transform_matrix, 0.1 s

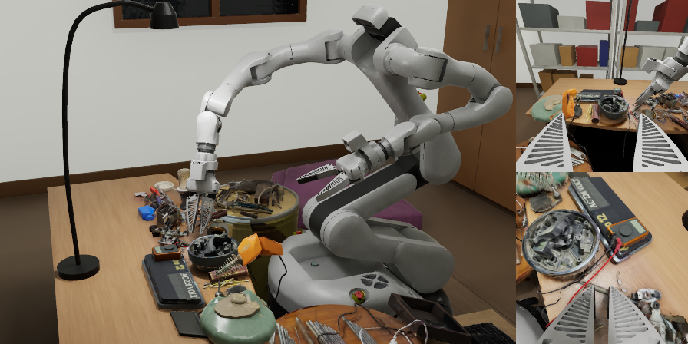R 628 57 65, 24 36 -90, 87 -50 3, 22. L 337 250 232, 93 -2 -37, -1 -100 2, 119. Camera 1014 1693 864, -32 -88 -34, -94 34 0
right matrix: 0.440 0.866 0.236 0.628 0.789 -0.499 0.359 0.057 0.429 0.028 -0.903 0.065; gripper: 0.022
left matrix: 0.374 -0.008 0.927 0.337 0.019 -1.000 -0.016 0.250 0.927 0.024 -0.374 0.232; gripper: 0.119

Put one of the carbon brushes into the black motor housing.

right matrix: 0.460 0.845 0.274 0.642 0.739 -0.535 0.409 0.047 0.492 0.015 -0.870 0.063; gripper: 0.023
